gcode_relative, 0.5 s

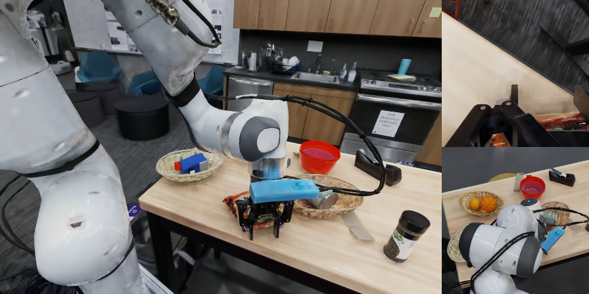R 283 -199 19, -21 -17 -96, -67 74 2, 64. Camera -109 -322 497, 73 48 -49, 56 -83 2

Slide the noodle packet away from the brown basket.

G91 G1 X21.1 Y18.8 Z-0.2
